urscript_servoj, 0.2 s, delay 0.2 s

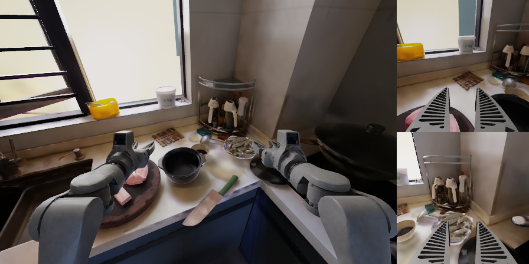R joints -66 -1 2 -152 2 -66 1, 571 -240 178, 94 0 -34, 0 -100 0, 59. L joints 66 1 -3 -152 -1 66 -1, 570 244 177, 94 1 -35, 1 -100 0, 60. Base. Camera 49 24 582, 83 0 -55, 0 -100 0
servoj([-1.1440, -0.0170, 0.0371, -2.6472, 0.0302, -1.1549, 0.0096]) # right
rq_move(129) # right
servoj([1.1484, 0.0122, -0.0467, -2.6507, -0.0184, 1.1555, -0.0246]) # left
rq_move(127) # left
set_base([0.000, 0.000, 0.0000])

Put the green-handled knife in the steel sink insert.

set_base([0.019, 0.004, -0.0182])
